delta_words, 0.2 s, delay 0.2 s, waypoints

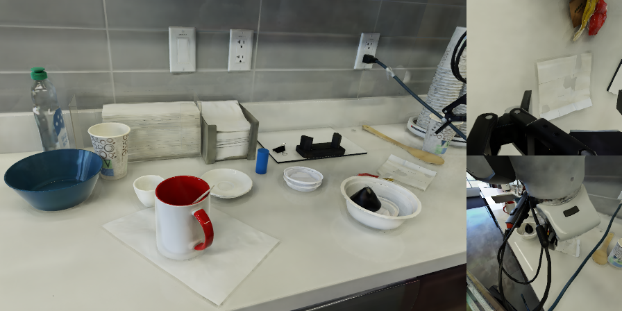R 512 276 643, -33 88 33, -63 -47 62, 84. Camera 401, 3 45 89, 100 -6 0

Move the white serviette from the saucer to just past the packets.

R up 1 tipaway 0
